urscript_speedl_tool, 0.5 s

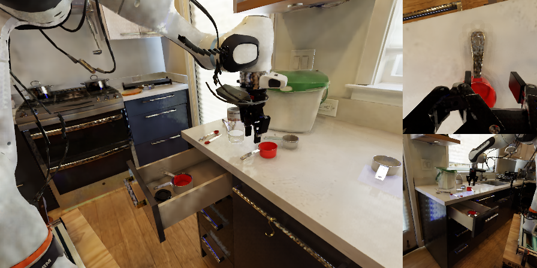R 146 292 594, -1 100 3, -32 -3 95, 50. Camera 372, -3 41 91, 100 8 0

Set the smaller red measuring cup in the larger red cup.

speedl(in_tool([-0.006, -0.002, 0.001, 0.00, 0.00, -0.02]), a=5)
rq_move(110)
